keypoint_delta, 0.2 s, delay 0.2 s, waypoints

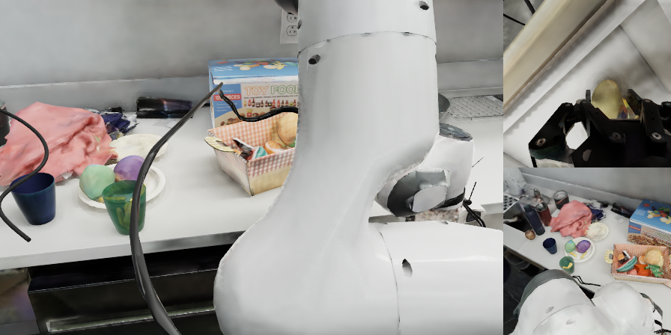R 324 653 681, 2 100 3, -86 1 51, 58. Camera 727, 0 49 87, 100 0 0

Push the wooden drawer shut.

R501499500503500499497499505
